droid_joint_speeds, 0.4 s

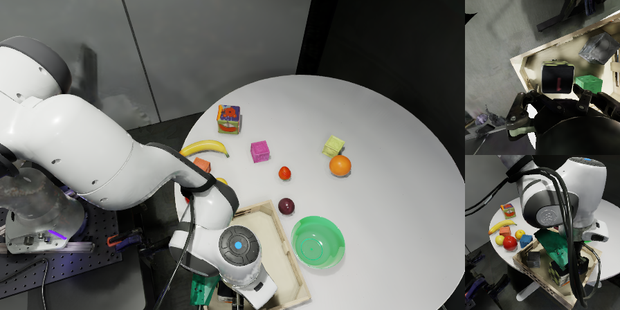R joints -36 26 -1 -124 2 152 -18, 452 -342 78, 1 0 -100, 35 94 0, 88. Camera 386 -491 959, 17 52 -84, 95 -30 0

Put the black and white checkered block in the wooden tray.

[0.00, -0.17, 0.00, 0.00, -0.01, -0.17, 0.01, 0.00]
